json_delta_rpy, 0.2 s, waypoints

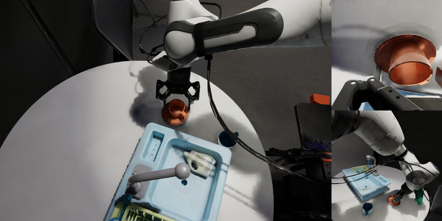R 646 -224 41, -3 48 -88, -100 -5 0, 76. Camera 652 127 721, 4 -45 -89, -100 -10 0

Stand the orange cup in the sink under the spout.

{"arm": {"position": {"x": 0.3, "y": 0.2, "z": 0.1}, "rotation": {"roll": 0.1, "pitch": -0.1, "yaw": 0.1}, "grip": 0.85}}
